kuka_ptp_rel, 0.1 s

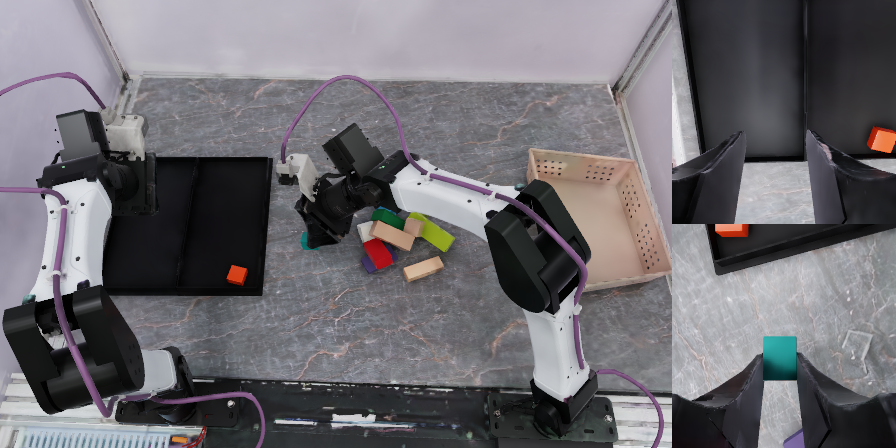R joints 45 118 88 -25 -32 -20, 284 99 90, -5 72 -69, 96 -16 -22, 22. L joints 18 76 61 -42 9 15, 300 385 159, 56 1 -83, 1 -100 0, 41. Camera -184 24 955, 50 3 -87, 4 -100 -1

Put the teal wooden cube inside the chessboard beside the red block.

R: PTP_REL {A1 1.22, A2 1.88, A3 1.60, A4 1.63, A5 0.52, A6 0.01}
R: GRIP(0.0)
L: GRIP(41.7)
